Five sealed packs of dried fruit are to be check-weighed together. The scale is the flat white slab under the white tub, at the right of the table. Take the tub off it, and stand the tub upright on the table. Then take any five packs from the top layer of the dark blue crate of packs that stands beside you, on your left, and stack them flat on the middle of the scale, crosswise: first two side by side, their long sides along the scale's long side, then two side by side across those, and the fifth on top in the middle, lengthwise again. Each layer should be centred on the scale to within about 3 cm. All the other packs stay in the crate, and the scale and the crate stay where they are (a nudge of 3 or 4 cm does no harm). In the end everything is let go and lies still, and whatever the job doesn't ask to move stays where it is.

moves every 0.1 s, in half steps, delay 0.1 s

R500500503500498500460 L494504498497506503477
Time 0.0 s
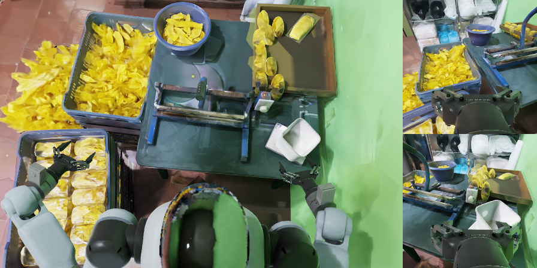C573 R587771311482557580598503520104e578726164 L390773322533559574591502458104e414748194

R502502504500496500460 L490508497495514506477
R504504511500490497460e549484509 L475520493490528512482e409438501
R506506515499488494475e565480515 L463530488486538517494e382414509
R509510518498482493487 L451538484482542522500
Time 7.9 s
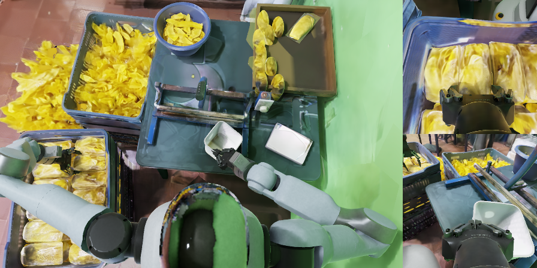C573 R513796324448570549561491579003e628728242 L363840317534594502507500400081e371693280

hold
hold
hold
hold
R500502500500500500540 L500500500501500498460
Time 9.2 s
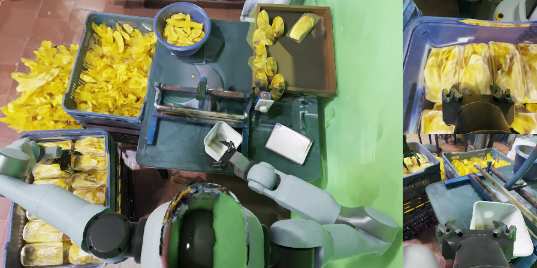C573 R513796324448570549561491579092e629727243 L363840316535594502507500400074e371693280

hold
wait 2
R501488498 L497480500
R504474495 L497458500
R510440498 L496414502
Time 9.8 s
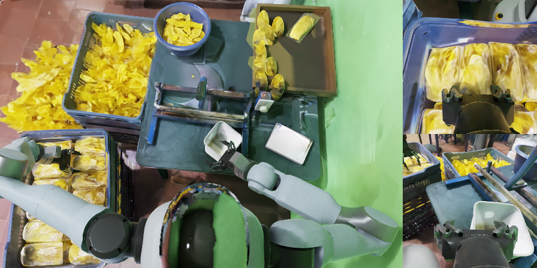C573 R513795324448570548561491579095e629726243 L362838316534594502506500400074e370691277

R514414501502502501500 L499380502
R511422514498518506500e512476510 L504360511
R506448521490534510500e496506515 L514356517
R502466523486538511500 L548362526507502495490
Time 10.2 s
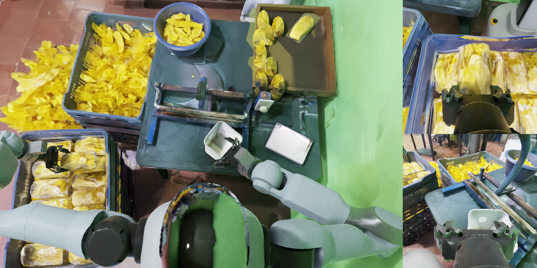C573 R516783325451571551569495572095e631722243 L359815313533594499507497400074e363683255

R498466524487538513500 L578368538511506496490
R498470522484540513500 L615394540514518496490
R495472516484538513500e466546529 L634422535514526496490e504510473
R491472514487538513500e462544536 L649454524510528498490e500490500
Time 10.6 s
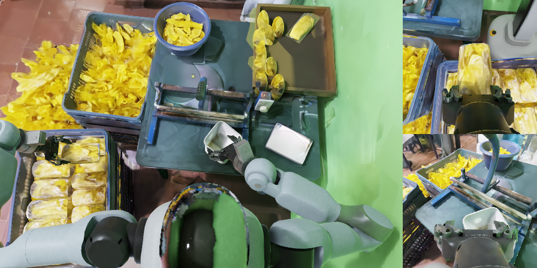C573 R517778329460573555585508552095e627730245 L370794318534594502503501400074e363694233

R490472510487540513500 L649472516507524498490
R483476499488510495500 L654482515507524498490
R481476498491482480500e482484601 L652484516507526498490
R485476503494472472500e504428640 L652486513507526498490
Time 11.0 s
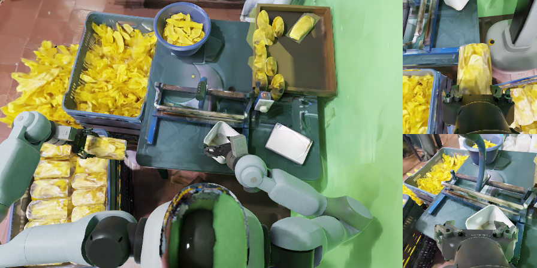C573 R514774329469579553593514534095e618738256 L402786324536593502485508401074e362690237

R486478501494468469500 L650488512506524499490
R487482497494468467500 L649488508506524499490
R481482495494468467500e473376641 L647488509506526499490
R477484487493468468500e456368632 L646488508506524499490
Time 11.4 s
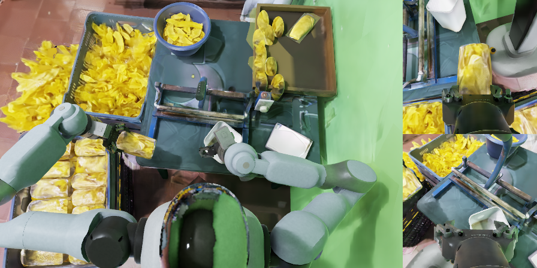C573 R511771327475587542586500551095e617724280 L428783328536593502472513405074e362682250

R479482488495470468500 L645490510506524499490
R476486483494470469500 L645488510507524498490
R472488477493470471500e415348591 L643488511507524498490
R480490486495474475500e419350568 L627490509506520499490
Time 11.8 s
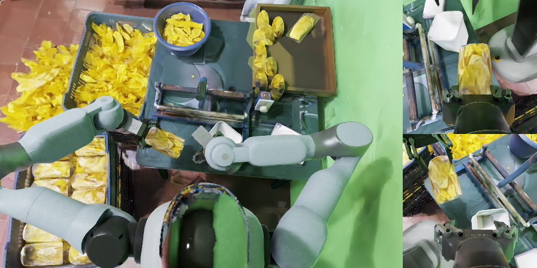C573 R505769320488595530568486572095e604697306 L461781332537593500456518412074e371670278

R486490491498480477500 L612490509506518499490
R493494496497488485500 L577494506503512500490
R493496496499492492500e459426513 L549496506501508498490
R500498503e479454504 L519500505
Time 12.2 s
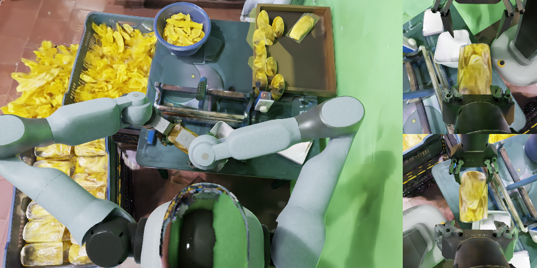C573 R501767317496596526556480581095e591675315 L481779333537593499446520418074e382667295

L506498502
hold
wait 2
R499510507500500500505
R498522512498500499505
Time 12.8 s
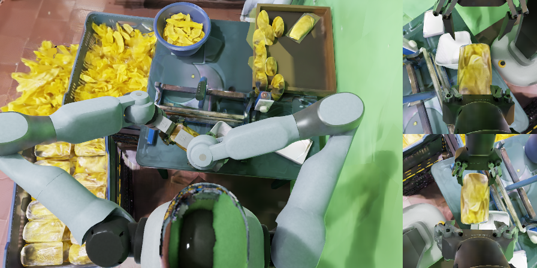C573 R501767318497596527555479581095e588670316 L482779334537593499446521419074e383667296

R497544516e482494506
R495556519e474492510
R502544520
R501528514
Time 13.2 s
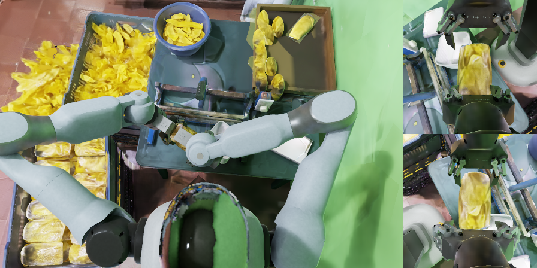C573 R501776321498597526554479581099e585670317 L482779334538593499446521419074e383667296

R499514504e485482503
R498506499e486476501
hold
hold
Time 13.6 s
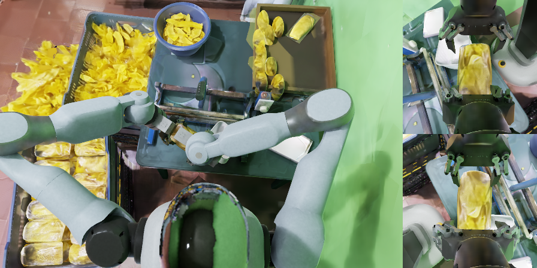C573 R500778322498597526555480581099e583669317 L482779334538593499446521419074e383667296

R500500500500498500460
R500500500500498500460
R501500498500500500460
R500500500500500500460
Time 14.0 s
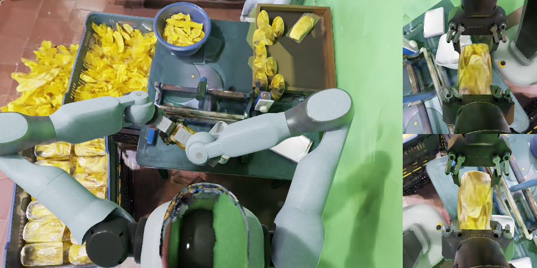C573 R500778322498597526554480582074e583669317 L482779334538593499446521419074e383667296

R502500501500500500460
R502500501500500500460
hold
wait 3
L500502500500500500514
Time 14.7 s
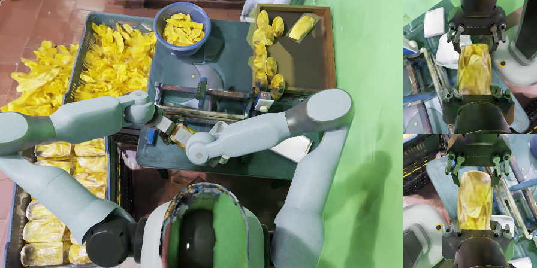C573 R500778322498597526554480582073e583669317 L482779334538593499446521419074e383667296

L500502500500500500512
L500500500500500500510
hold
hold
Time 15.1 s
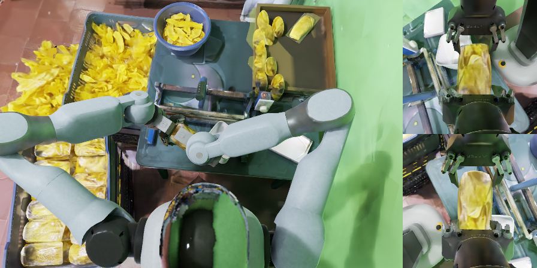C573 R501778322498597526554480581073e584669317 L482779334538593499446521419084e383666296

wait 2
L493484499
L484466500
R519500502e499458492 L448456491499494502500
R536500506497498500490e514446483 L414456479497490500500
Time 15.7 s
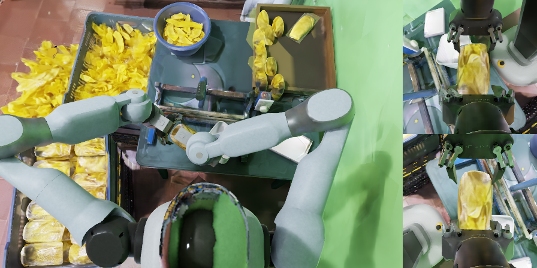C573 R501779322497597525554480582073e585668316 L479775334537593499447520418084e380666291

R580494516 L387490464494484501500
R611494519496498502490 L379518458494480501500
R631496514493498502490 L376532453492480501500
R635494518493498502490e571400411 L379530455493480499500
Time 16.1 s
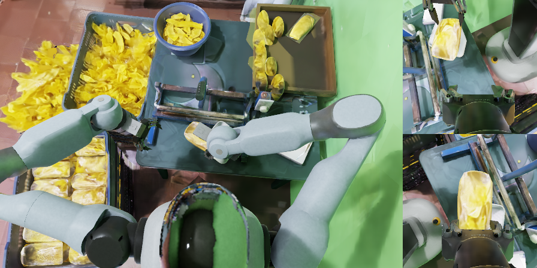C573 R517778325496597523553483583073e598659307 L455774327536593500457517411084e367673268

R641492520494498501490e562410406 L379530458493480499500
R643492524494498501490 L378530460493478499500
R640494522493500502490 L375530463494478501500
R639494526493502502490e555476411 L374530464494478501500
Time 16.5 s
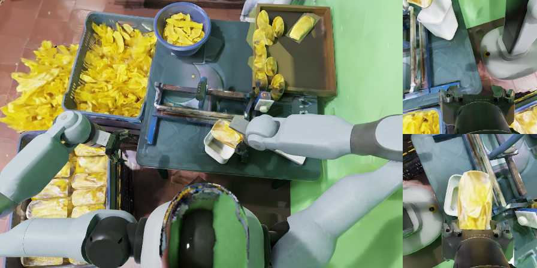C573 R545778329493598517549488586073e612645289 L430781317536593499469511406084e362688240

R638494527494500501490e539474421 L373528466494478501500
R639492529496500502490 L370530463494476501500
R641494527495500503490 L370534460494476501500
R641494530496500502490e506478461 L370536460493478502500e510488456
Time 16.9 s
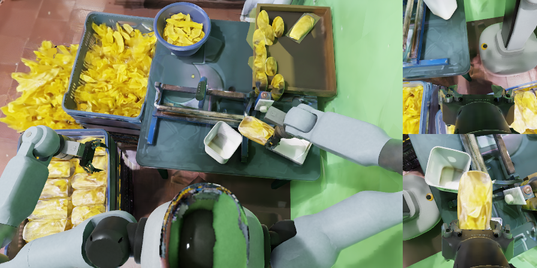C573 R572777333492599512548494588073e621642274 L405787309536593501483508402084e366699221

R640502532496500502490e498484483 L371544462492478501500e501470477
R642512528494500501490 L371552459490478502500
R633544526494500501490 L378570462490476502500
R620570524494500501490 L389584466493476502500
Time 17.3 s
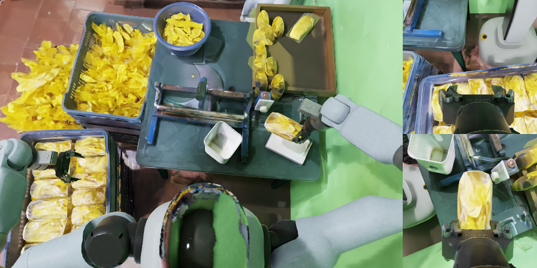C573 R599779338489599508546498589073e623642270 L380796302535594502498502400084e367697217

R589602511 L410606471494486501500e482476550
R566620510e517590542 L428618480497494500500e476468583
R530616504e514588537 L451614484
R513604500 L465604486
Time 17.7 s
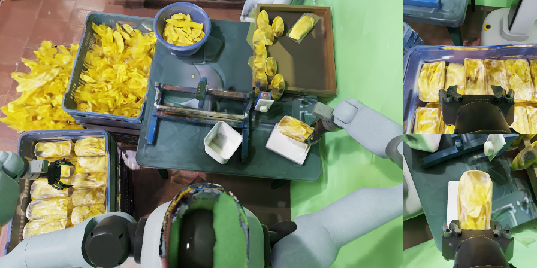C573 R615800340489599505546500589073e625654278 L365817298536593503506501400084e364692229

R499568504 L478568495
R499542502 L472544490498502506500e512442665
R498516506 L476528475493502505500
R496504505 L493512476
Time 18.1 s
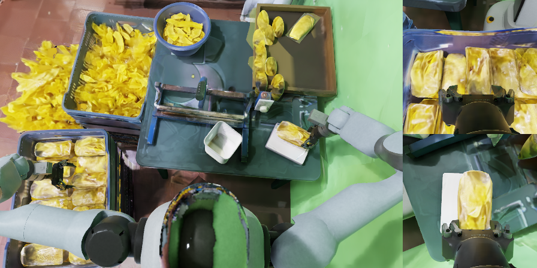C573 R616812340489599505546500589073e625664283 L362829300535594504506502400084e363681258

R496498505 L496502499
R496498505 L501500506
R496498505
R497498503
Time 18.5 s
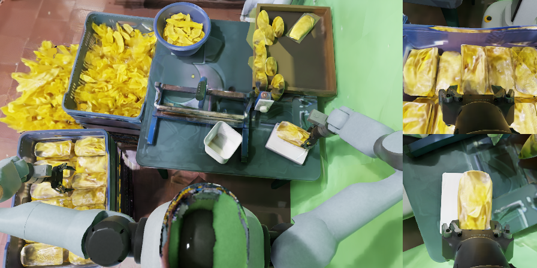C573 R616813340489599505546500589073e625664284 L361831296535594502507499400084e364681260

hold
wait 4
R502502501 L502504501
R503504503 L504508501
R503504503 L504508501
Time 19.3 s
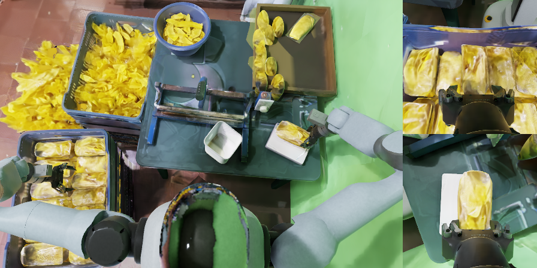C573 R616813341489599506546500589073e625665284 L362831297535594502507500400084e364681261

R504504501 L504510498
R504504501 L503510500499498502500e500506497
R504506501 L504512498e499508494
R502504501 L504508498
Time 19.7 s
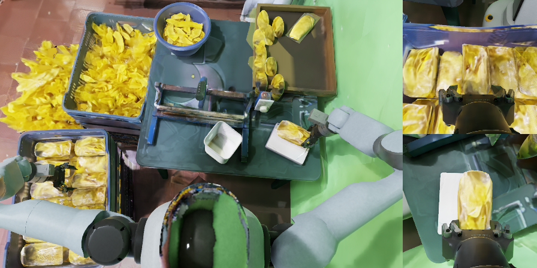C573 R617813341489599506546500589073e624665284 L362833297534594502507500400084e364682263

R502504501 L502508494
R503504500499502502490 L503508500
R503506500 L503510500
R504504501 L503508500
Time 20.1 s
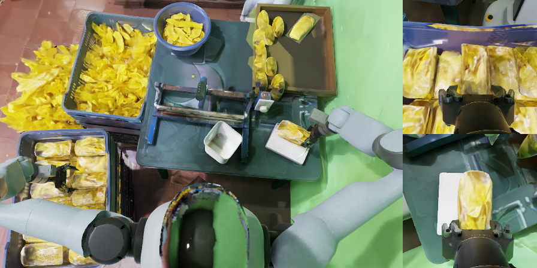C573 R617814342489599506547500588073e624666285 L363835297534594502508499400084e365683264

R503504500 L501508498
R503504500 L503508500e500506497
R504506501 L503510500e500508497
R503504500 L500508497
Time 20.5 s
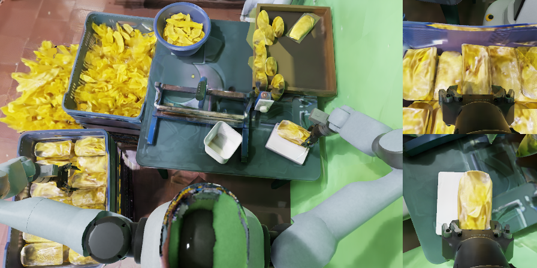C573 R617815342488599505547501588073e624666285 L364836298535594502507500400084e365684265

R503504500 L499508494
R503504500500502500490 L503508500
R504504501 L504510501
R504504501 L501508498
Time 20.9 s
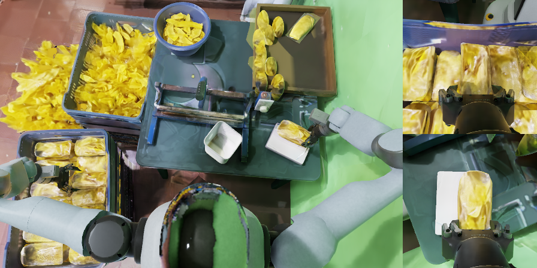C573 R618815342488599506547501588073e624667286 L364838297534594502508499400084e365685266

R504506501 L501508498
R503506500 L501510498
R502506501 L503508500
R502508501 L501504498
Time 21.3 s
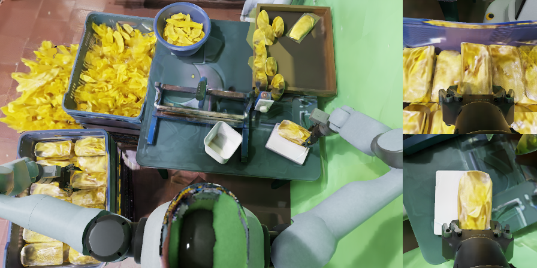C573 R618816342488599506548501588073e624668286 L365840297534594502508499400084e366686268

R502512501
R503508500
R500500500 L500500500
R500500500
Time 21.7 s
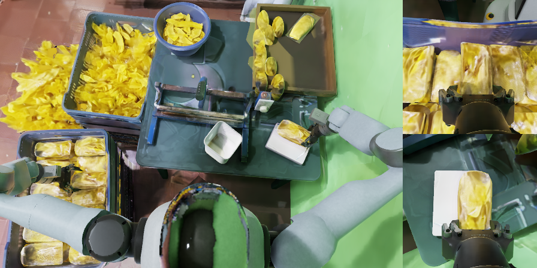C573 R618817343488599506548501588073e624669287 L365840297534594502507499400084e366686269

hold
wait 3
R501502498500500500524 L500500500500500500460
R501502498500500500524 L500500500500500500460
R501500498500500500521 L500500500500500500460
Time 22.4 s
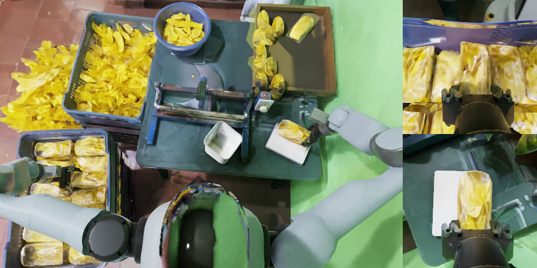C573 R618817343488599506548501588081e624669287 L365840297534594502508499400075e366686269

R500500500500500500507 L500500500500500500460
L500500500500500500460
L500500500500500500460
hold
